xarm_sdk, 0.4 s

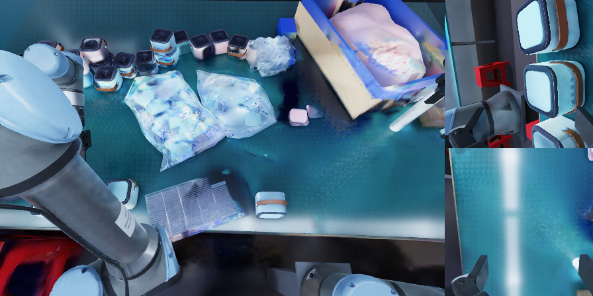R 379 -479 333, 0 0 -100, 100 0 0, 88. L 325 465 139, -86 0 -51, 51 -5 -86, 88. Camera 78 -3 766, 45 2 -89, 3 -100 -1
right.set_servo_cartesian([379.0, -479.1, 333.3, 179.8, 0.0, 90.1])
right.set_gripper_position(850)
left.set_servo_cartesian([324.5, 464.8, 139.1, -120.9, 2.5, 88.3])
left.set_gripper_position(850)

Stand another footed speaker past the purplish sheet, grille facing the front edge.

right.set_servo_cartesian([379.0, -479.1, 333.4, 179.7, 0.0, 90.1])
left.set_servo_cartesian([376.6, 570.1, 162.6, -150.1, 14.1, 65.5])
